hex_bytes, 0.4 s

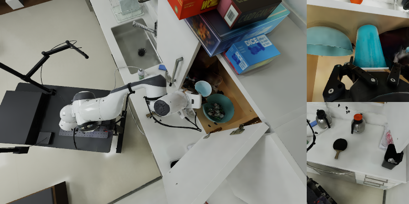R 270 708 299, 70 55 45, -54 -1 84, 88. Camera 1296, 0 95 31, 100 0 0

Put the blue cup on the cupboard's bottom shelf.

9347F37E8800800800003
